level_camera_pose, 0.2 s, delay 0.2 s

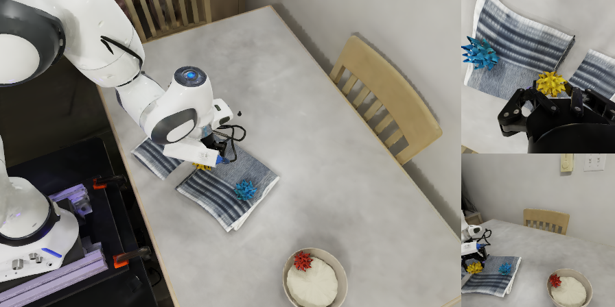R -80 896 530, 1 100 0, -96 1 28, 70. Camera 931, 0 85 52, 100 0 0
R480724383501600500404501528070

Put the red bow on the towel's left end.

R493704374500600500401500517068
